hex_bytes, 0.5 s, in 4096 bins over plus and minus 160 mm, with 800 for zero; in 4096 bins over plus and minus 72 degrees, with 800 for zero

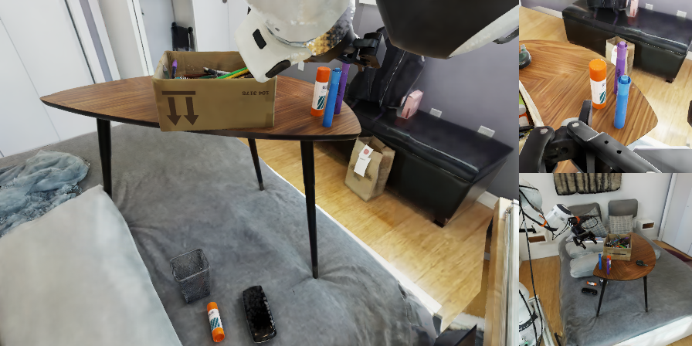R 127 123 477, 40 47 78, 89 0 -45, 83. Camera 275, 2 60 80, 100 -2 0

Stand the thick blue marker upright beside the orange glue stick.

done
